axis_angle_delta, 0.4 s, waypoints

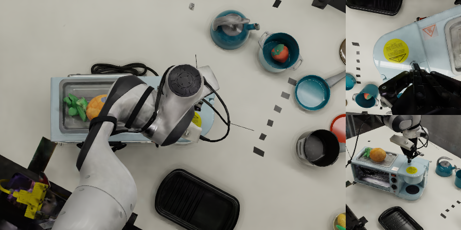R 609 -22 231, -3 0 -100, -18 98 1, 0. Camera 461 -66 1569, 8 3 -100, 49 -87 2

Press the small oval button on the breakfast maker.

position: 0.0 0.0 -1.8; rotation: -0.16 -0.99 0.01 1.6; gripper: 0.0
